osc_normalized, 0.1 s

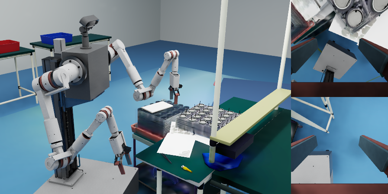R 454 -399 28, 28 1 -96, -2 -100 -2, 78. L 539 237 164, -1 -1 -100, 52 -85 1, 78. Base. Camera 956 -1658 902, -29 89 -34, 95 31 0

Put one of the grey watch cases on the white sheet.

[0.000, 0.000, 0.000, 0.000, 0.000, 0.000, -1.00, 0.000, 0.000, 0.000, 0.000, 0.000, 0.000, -1.00, 0.028, -0.010, 0.000]
